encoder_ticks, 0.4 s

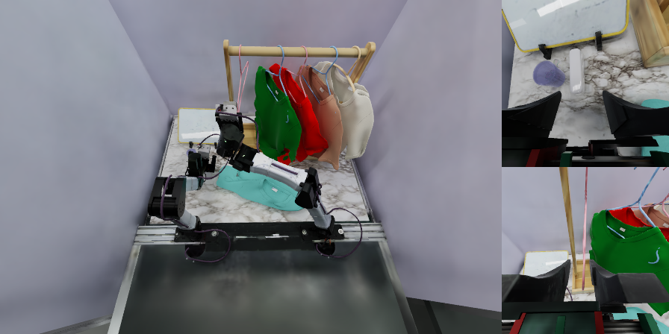R joints 64 123 125 15 70 -17, 382 102 403, 99 -12 8, -12 -99 3, 42. L joints -3 90 28 35 -2 10, 387 298 46, 89 -2 -46, -11 -98 -18, 90. Camera -165 44 952, 49 -1 -87, -2 -100 0
2778,3446,3465,2221,2848,1849,42,2014,3069,2362,2445,2031,2166,90

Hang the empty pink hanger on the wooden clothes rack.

2745,3482,3534,2162,2817,1881,42,2014,3069,2362,2445,2031,2166,90
